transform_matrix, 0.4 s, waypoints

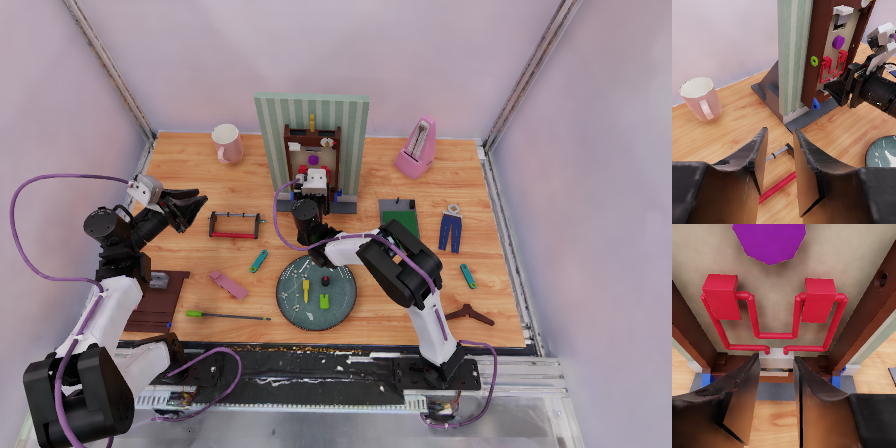R 455 -2 124, 100 -2 -8, -2 -100 2, 29. L 331 252 256, 80 -60 4, -60 -80 0, 24. Camera -120 -49 917, 50 -1 -86, 1 -100 2
right matrix: 0.083 -0.017 0.996 0.455 0.023 -1.000 -0.019 -0.002 0.996 0.024 -0.083 0.124; gripper: 0.029
left matrix: -0.034 -0.599 0.800 0.331 0.022 -0.801 -0.598 0.252 0.999 -0.002 0.040 0.256; gripper: 0.024

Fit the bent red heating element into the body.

right matrix: 0.042 -0.023 0.999 0.462 0.008 -1.000 -0.024 -0.001 0.999 0.009 -0.042 0.126; gripper: 0.000
left matrix: -0.034 -0.600 0.799 0.331 0.022 -0.800 -0.599 0.252 0.999 -0.003 0.041 0.256
